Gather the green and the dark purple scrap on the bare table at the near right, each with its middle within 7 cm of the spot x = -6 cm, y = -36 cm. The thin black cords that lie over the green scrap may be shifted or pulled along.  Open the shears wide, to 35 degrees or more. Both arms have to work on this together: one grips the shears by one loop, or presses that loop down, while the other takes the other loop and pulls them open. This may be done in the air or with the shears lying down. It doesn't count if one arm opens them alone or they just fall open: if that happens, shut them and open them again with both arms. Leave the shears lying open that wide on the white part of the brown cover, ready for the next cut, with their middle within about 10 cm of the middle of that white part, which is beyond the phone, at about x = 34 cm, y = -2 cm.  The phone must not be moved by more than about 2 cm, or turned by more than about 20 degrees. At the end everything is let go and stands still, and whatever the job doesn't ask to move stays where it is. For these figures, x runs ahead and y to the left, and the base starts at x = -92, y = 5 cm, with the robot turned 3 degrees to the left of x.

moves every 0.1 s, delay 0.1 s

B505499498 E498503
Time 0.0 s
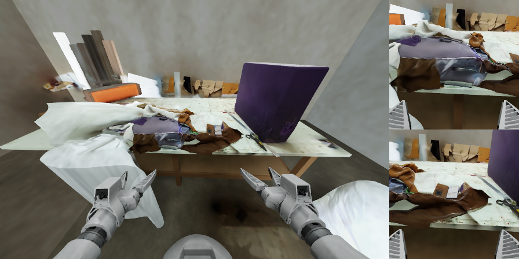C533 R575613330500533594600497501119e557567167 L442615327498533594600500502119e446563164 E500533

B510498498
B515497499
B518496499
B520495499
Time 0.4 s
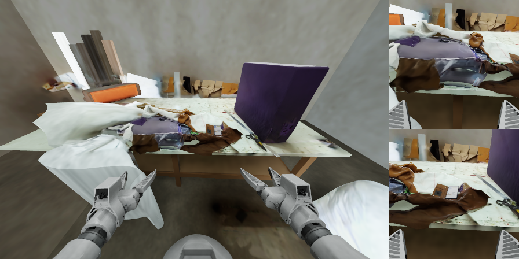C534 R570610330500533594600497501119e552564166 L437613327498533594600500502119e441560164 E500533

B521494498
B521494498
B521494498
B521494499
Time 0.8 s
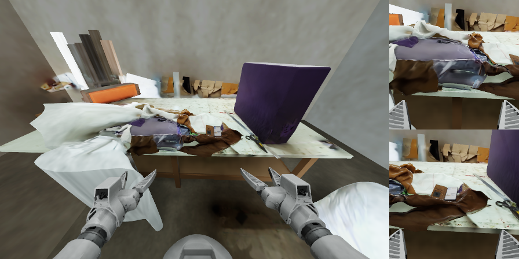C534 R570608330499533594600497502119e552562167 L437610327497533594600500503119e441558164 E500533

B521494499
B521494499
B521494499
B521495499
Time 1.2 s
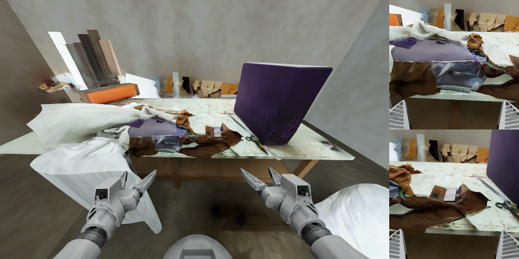C534 R575611329500533594600497501119e557564165 L443613326498533594600500503119e447560163 E500533

B521495498
B521495498
B521494498
B521494499
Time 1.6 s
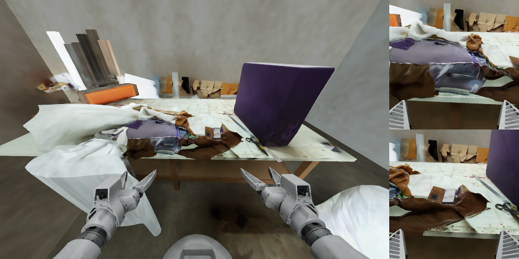C533 R570608334499533594600497502119e553562170 L437610330497533594600500503119e443558167 E500533

B521494499
B521494499
B521494499
B521494499
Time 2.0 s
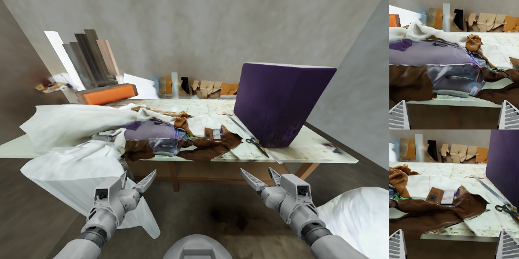C533 R565607330499533594600497502119e547561167 L432609327498533594600500503119e436557164 E500533

B521494498
B521494498
B521494498
B521494499
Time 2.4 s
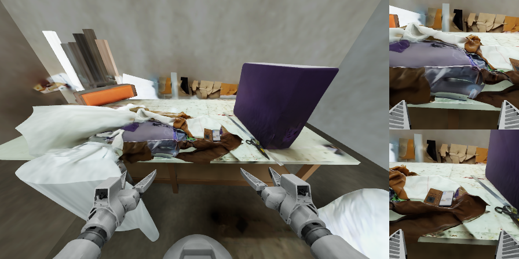C534 R572605334499533594600497502119e555558170 L440607330497533594600500503119e445554167 E500533

B521494499
B521495499
B521495499
B521495498
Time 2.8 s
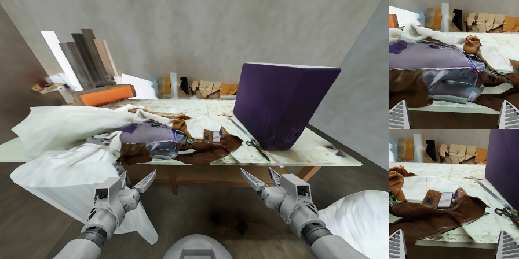C533 R574608331499533594600497502119e557561168 L442610328497533594600500503119e446558165 E500533

B521494498
B521494498
B521494499
B521494499
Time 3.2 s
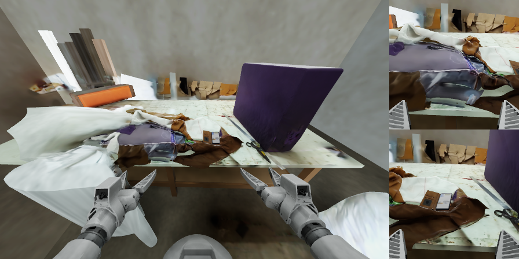C534 R569610332499533594600497502119e553563169 L437612328497533594600500503119e442559165 E500533

B521494499
B521494499
B521494498
B521494498
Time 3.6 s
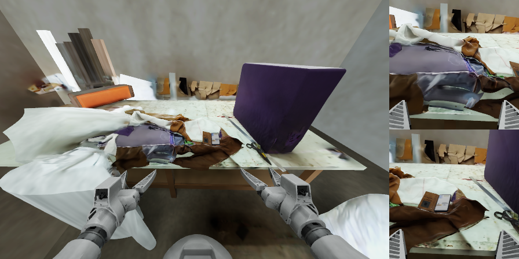C533 R571611327500533594600497501119e552565163 L438613324498533594600500502119e442561161 E500533

B521494498
B521494499
B521494499
B521495499
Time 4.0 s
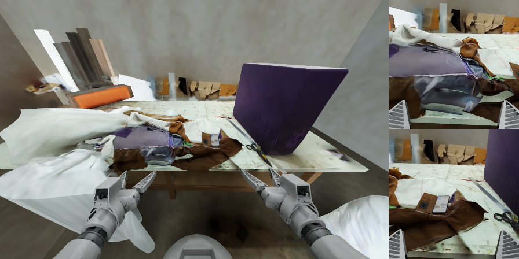C534 R570608330500533594600497501119e552562167 L438610328498533594600500502119e441558165 E500533

B521495499
B521495499
B521494498
B521494498
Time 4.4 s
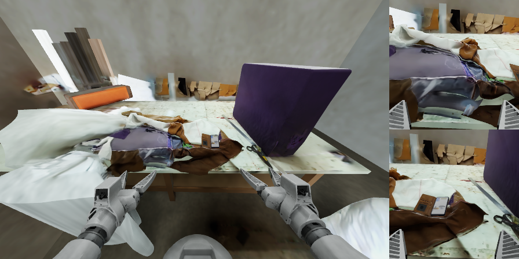C534 R571610329500533594600497501119e552564166 L438612327498533594600500502119e442560164 E500533

B521494498
B521494499
B521494499
B521494499
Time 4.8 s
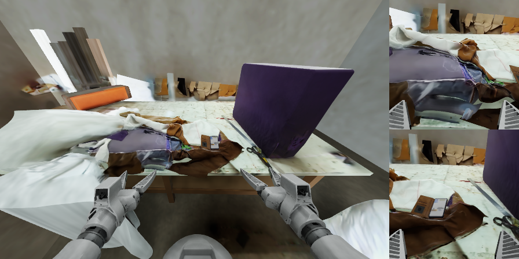C534 R569608327499533594600497502119e552562163 L436610323497533594600500503119e441558160 E500533

B521494498
B521494498
B521494499
B521494499
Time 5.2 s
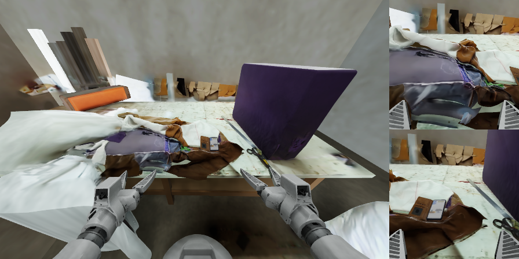C534 R570610329500533594600497501119e551564166 L438612327498533594600500502119e441560164 E500533

B521494499
B521495499
B521495498
B521495498
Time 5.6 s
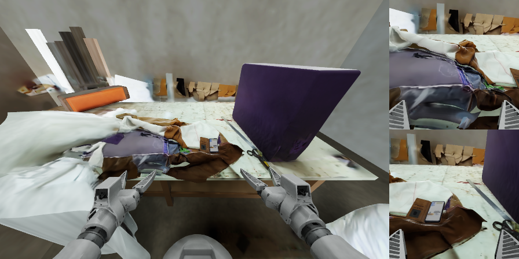C534 R570610329500533594600497501119e551564166 L438612327498533594600500502119e441560164 E500533

B521494499
B521494499
B521494499
B521494498
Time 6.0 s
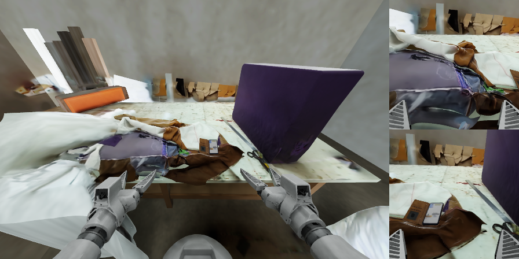C533 R570608331500533594600497501119e552561168 L438610328498533594600500502119e441558165 E500533

B521494498
B521494498
B521494499
B521494499
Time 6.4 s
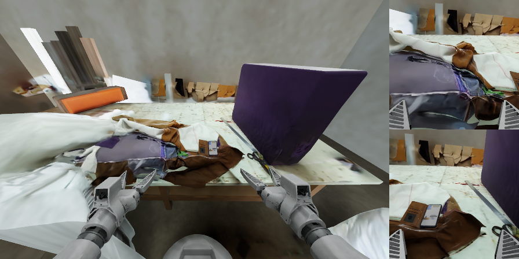C534 R569610329501533594600497500119e549564166 L436612328499533594600500501119e438560165 E500533

B521494499
B521495499
B521495498
B521495499
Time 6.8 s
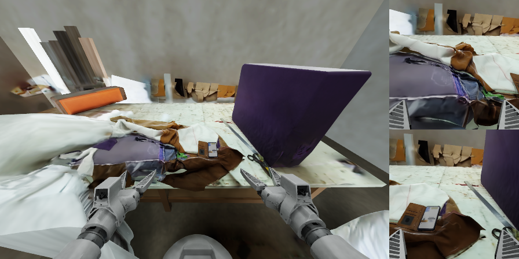C533 R570609331500533594600497501119e551563168 L437611329498533594600500502119e440559166 E500533

B521494498
B521494499
B521494499
B521494499
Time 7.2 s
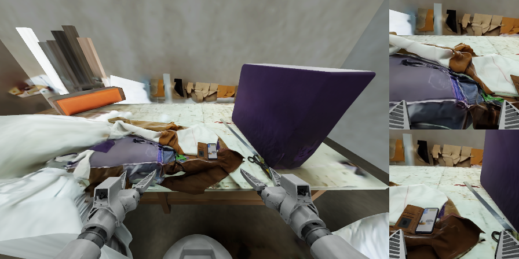C534 R571608332499533594600497502119e554562169 L438610329497533594600500503119e443558166 E500533

B521494498
B521494498
B521494499
B521494499
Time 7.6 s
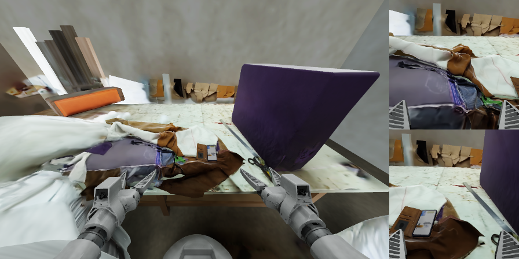C533 R570608332500533594600497501119e552561169 L438610329498533594600500503119e442557166 E500533

B521494499
B521494498
B521495498
B521495499
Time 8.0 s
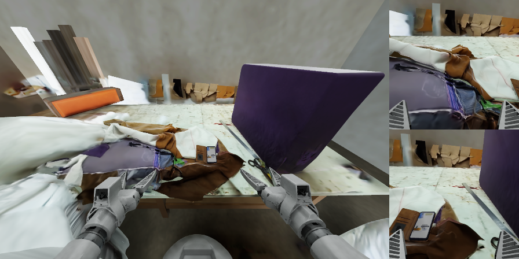C534 R572611330499533594600497502119e554565167 L439613327497533594600500503119e443561164 E500533

B521495499
B521494499
B521494499
B521494498
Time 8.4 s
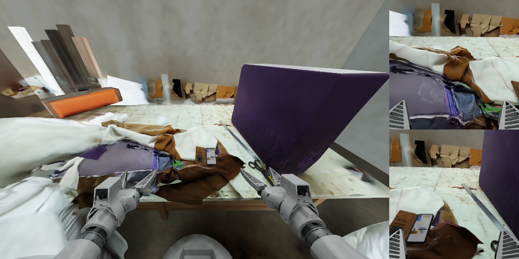C534 R571611332499533594600497502119e553564169 L438613329497533594600500503119e442560166 E500533

B521494498
B521494498
B521494499
B521494499
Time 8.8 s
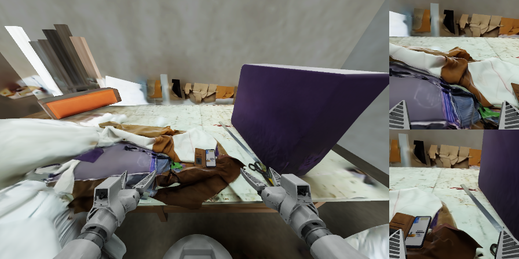C533 R568610331500533594600497501119e550563168 L436612329498533594600500502119e439560165 E500533

B521494499
B521494499
B521495499
B521495498
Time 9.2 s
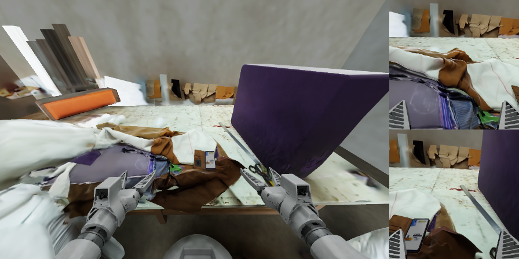C534 R572607327499533594600497502119e555561164 L440609324497533594600500503119e445557160 E500533

B521495498
B521494498
B521494499
B521494499
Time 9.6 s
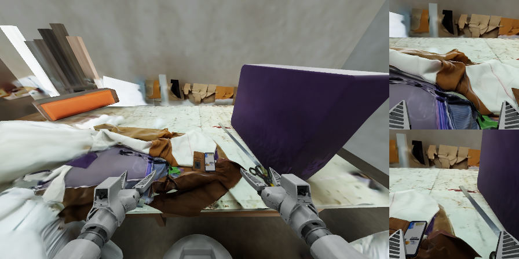C534 R570608329500533594600497501119e551562165 L437610326498533594600500502119e441558163 E500533

B521494499
B521494499
B521494499
B521494498
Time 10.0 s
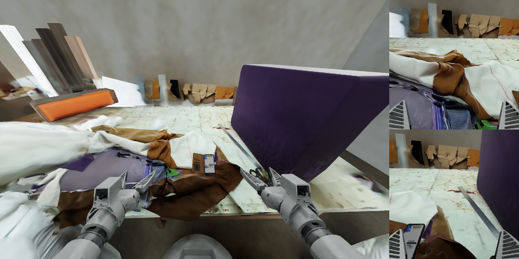C533 R569609329500533594600497501119e551563166 L437611327498533594600500502119e440559164 E500533

B521494498
B521494498
B521495499
B521495499
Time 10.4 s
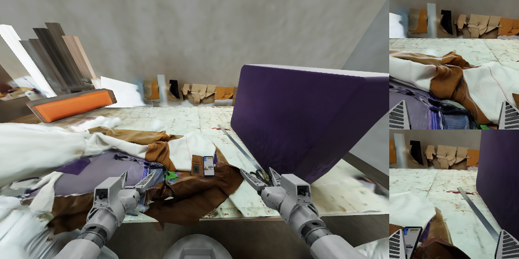C534 R573611330500533594600497501119e554564166 L440613327498533594600500502119e443561164 E500533

B521495499
B521494498
B521494498
B521494499
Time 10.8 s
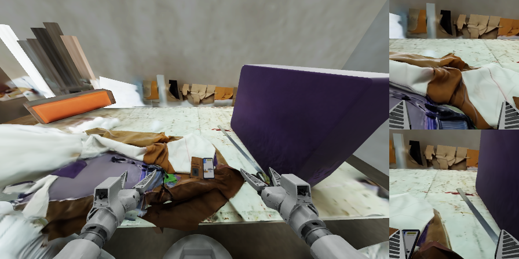C533 R573612331499533594600497502119e556565168 L441614328497533594600500503119e445561165 E500533

B521494499
B521494499
B521494499
B521494498
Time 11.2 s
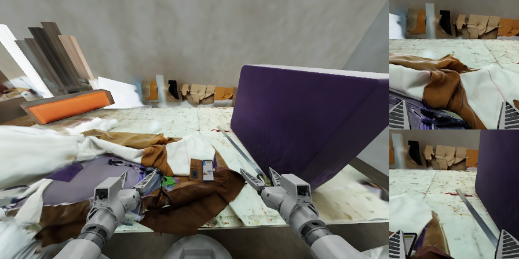C534 R572608331499533594600497502119e554562167 L439610328497533594600500503119e443558165 E500533

B521494498
B521495499
B521495499
B521495499
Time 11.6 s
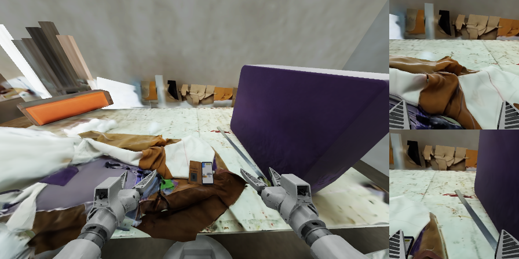C534 R571610327500533594600497501119e553564164 L438612324498533594600500502119e442560161 E500533

B521494498
B521494498
B516495499
B511496499
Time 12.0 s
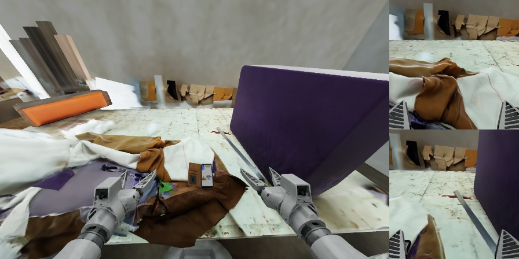C534 R570608331501533594600497500119e550562168 L437610330499533594600500501119e439558166 E500533

B507497499
hold
hold
hold
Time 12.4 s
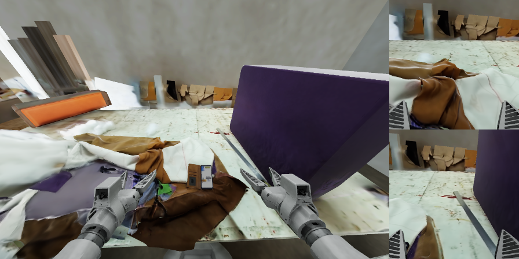C534 R576608331499533594600497502119e558562168 L443610328498533594600500503119e447557165 E500533

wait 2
R510511496496499500489
R519522493493498499489
R523527492492498500496
R514517495495499500500
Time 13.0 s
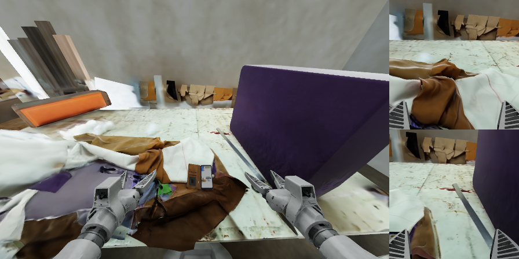C534 R580612330499538593600496503107e560563168 L443610328498533594600500503119e447557165 E500533

R514517495494499500491
R519523493493498500490
R522528492492498500495
R513517496495499500500
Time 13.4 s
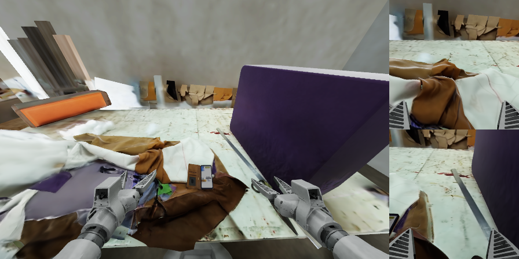C534 R588620327497546589600496506097e563568171 L443610328498533594600500503119e447557165 E500533

R512517496494499500490e519508505
R518522493493498500490e525510507
R523528491491497499495
R513517495495498500500
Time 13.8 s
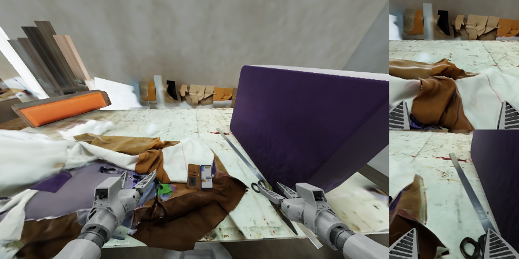C533 R590631321495554584600496508087e567574170 L439612325497533594600500503119e443560162 E500533

R513517496495499500491
R519522494493498500491
R523527492491498499495
R513516496495498500500
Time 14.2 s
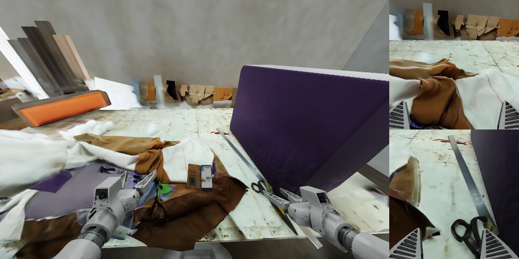C533 R599641317494563577599496511077e575578174 L439612325497533594600500503119e443560162 E500533

R513516496495498500490
R520522494493498500490
R522525493492498500495
R514516496495499500500
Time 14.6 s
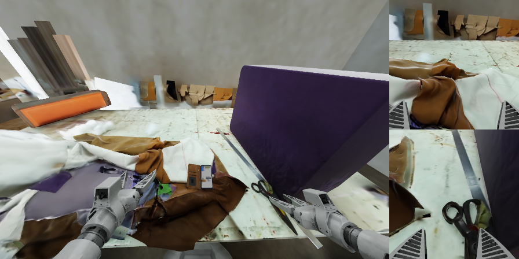C533 R606650314492570571599497514066e583580177 L439612325497533594600500503119e443560162 E500533

R511513497496499500491
R511513496495499500491
R512512496495499500495
R509510498497499500500
